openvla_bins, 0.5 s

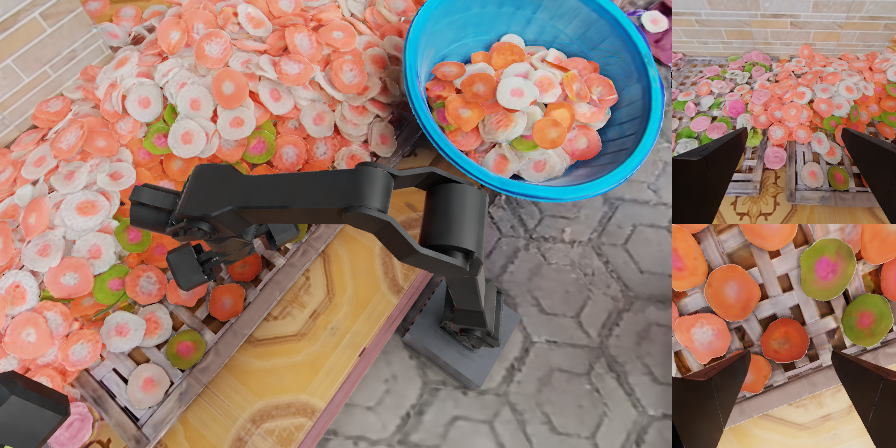R -152 51 677, -7 29 96, 88 -43 19, 75. L -341 191 369, -62 -20 76, 60 -74 30, 86. Camera 696, 0 -40 -92

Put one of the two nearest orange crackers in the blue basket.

123 136 148 128 128 128 220 128 128 128 128 128 128 255
